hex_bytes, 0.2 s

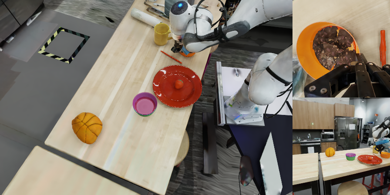R 194 852 730, 20 96 18, -73 27 -63, 1. Camera 904, 0 89 45, 100 1 0

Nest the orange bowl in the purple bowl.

7FE7DE776800800800FFF
